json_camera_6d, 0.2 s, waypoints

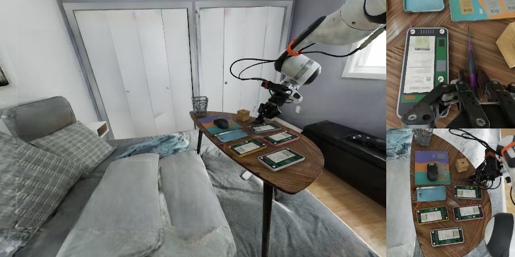R 356 -44 782, -59 78 20, -22 -40 89, 26. Camera 327, -5 -90 -42
{"arm": {"position": [0.356, -0.044, 0.782], "rotation": [-0.778, -0.478, -0.408, -0.223, -0.397, 0.890], "gripper": 0.026}}

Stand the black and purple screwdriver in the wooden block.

{"arm": {"position": [0.356, -0.043, 0.786], "rotation": [-0.778, -0.475, -0.411, -0.226, -0.398, 0.889], "gripper": 0.026}}
